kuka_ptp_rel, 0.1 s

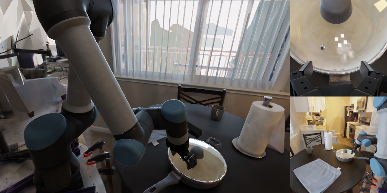R joints -229 -75 136 -163 -75 -50, 440 -206 128, 33 3 -94, 4 -100 -2, 77. Camera 46 -497 613, 51 76 -40, 84 -55 3

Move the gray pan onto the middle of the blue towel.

PTP_REL {A1 -0.85, A2 -0.19, A3 0.67, A4 -0.18, A5 0.39, A6 -0.84}
GRIP(76.8)
